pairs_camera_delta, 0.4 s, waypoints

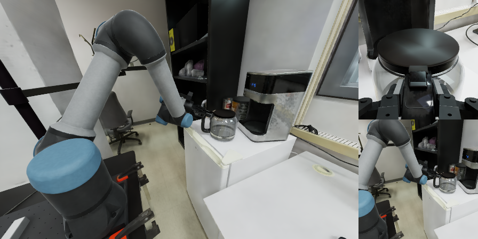R 175 -33 682, 94 35 -5, -20 43 -88, 28. Camera 416, -7 -91 -42

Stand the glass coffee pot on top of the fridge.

position x=-1 y=+2 z=+0 rotation rx=+0.0 ry=+0.0 rz=+0.0 grip=+51
